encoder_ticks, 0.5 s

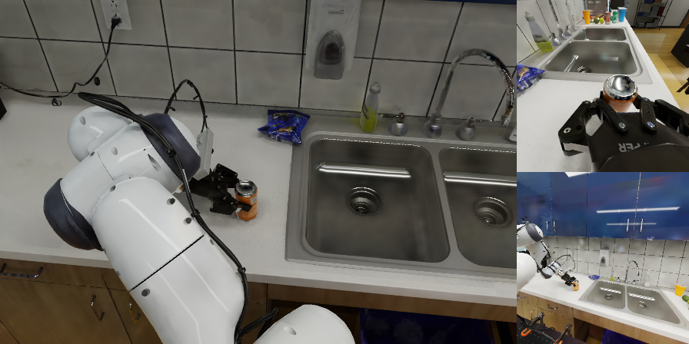R joints 50 58 -26 -93 -34 113 -45, 587 94 250, 9 -87 -49, -100 -10 0, 57. Camera -197 -7 1177, 69 7 -72, 9 -100 0
2621,2703,1754,992,1660,3331,1541,57

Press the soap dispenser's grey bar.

2607,2706,1762,1003,1664,3334,1538,86
